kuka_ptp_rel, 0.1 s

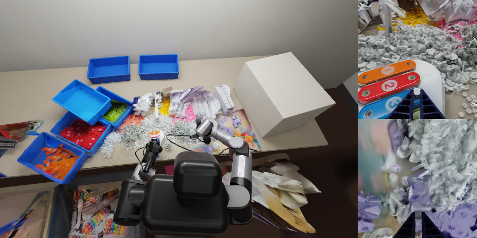R joints -78 -32 85 -58 -72 68 -137, 470 -183 24, 9 -14 -99, 99 15 7, 9. L joints 6 14 -13 -91 -11 1 69, 445 191 42, 94 -19 -29, -20 -98 -1, 10. Camera -49 38 1284, 48 0 -88, 4 -100 2

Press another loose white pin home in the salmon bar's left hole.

R: GRIP(0.0)
L: PTP_REL {A1 0.00, A2 -0.01, A3 -0.02, A4 -0.06, A5 0.00, A6 0.01, A7 0.00}
L: GRIP(0.0)
